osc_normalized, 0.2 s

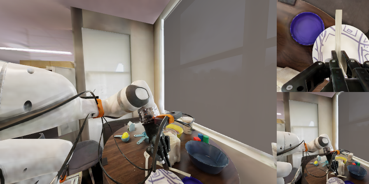R 441 -223 104, 13 -43 -90, -95 -30 1, 13. Camera 215 -456 400, 44 90 -6, 90 -44 -2

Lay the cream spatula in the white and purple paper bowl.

[0.007, -0.060, -0.037, -0.004, -0.002, -0.004, 1.00]
